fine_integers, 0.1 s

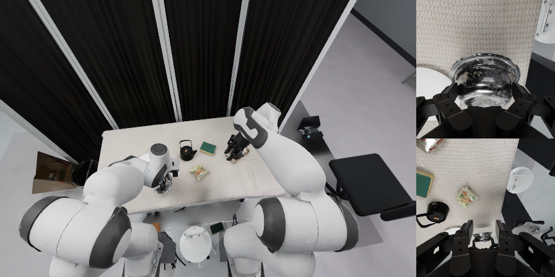R 382 -177 272, -20 49 -84, -98 -17 14, 36. L 310 176 111, -4 13 -99, -98 -18 2, 83. Camera -81 -47 1133, 55 -3 -84, -2 -100 2
38242,-17736,27231,-21035,18495,7279,3569,30982,17587,11121,-23483,19658,1755,8299

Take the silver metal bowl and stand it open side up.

41096,-14710,25094,-20591,16561,10103,3569,31751,14640,14340,-24203,21020,-1260,6000
